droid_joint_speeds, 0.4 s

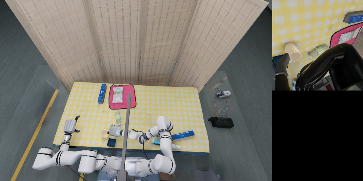R joints 82 -94 10 -103 -49 41 -78, 271 137 142, 12 6 -99, 0 100 6, 95, tips -18 73 139, -24 156 136, -30 87 92, -42 91 72, -59 88 68. L joints -2 -64 0 -90 87 90 2, 297 436 223, 46 -44 -77, 88 10 47, 104, tips 11 63 140, 21 158 138, 32 81 94, 39 80 74, 53 87 60. Camera -103 -29 1418, 54 1 -84, 6 -100 3

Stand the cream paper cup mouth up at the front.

[0.27, -0.24, 0.09, 0.47, -0.21, -0.30, 0.14, 0.11, 0.000, 0.000, 0.000, 0.000, 0.000, 0.000, 0.000, 0.000, 0.000, 0.000, 0.000, 0.000, 0.000, 0.000, 0.000, 0.00, 0.00, 0.00, 0.00, 0.00, 0.00, 0.00, 0.00, 0.000, 0.000, 0.000, 0.000, 0.000, 0.000, 0.000, 0.000, 0.000, 0.000, 0.000, 0.000, 0.000, 0.000, 0.000]
